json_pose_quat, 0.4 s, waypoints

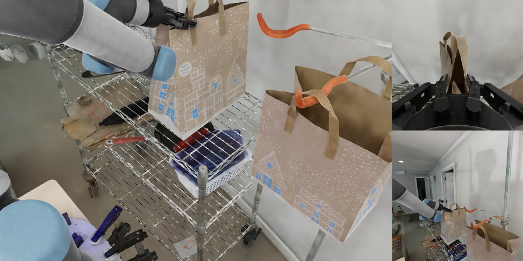R 598 295 265, 88 -5 -48, -4 -100 3, 40. Camera -5 -420 785, 47 52 -71, 74 -67 0
{"arm": {"position": [0.598, 0.295, 0.265], "rotation": [0.023, 0.860, -0.012, 0.509], "gripper": 0.040}}

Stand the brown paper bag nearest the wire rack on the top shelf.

{"arm": {"position": [0.598, 0.306, 0.236], "rotation": [0.029, 0.862, -0.009, 0.506], "gripper": 0.000}}
